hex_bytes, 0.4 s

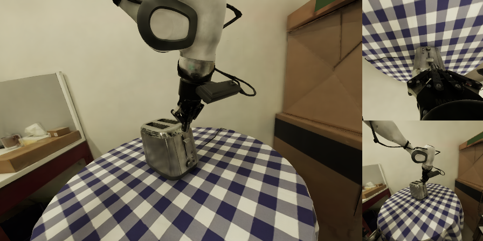R -7 143 407, -26 93 27, -73 -1 -68, 0. Camera 336, -4 27 96, 99 14 0

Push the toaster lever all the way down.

8007FD804800800800FEE
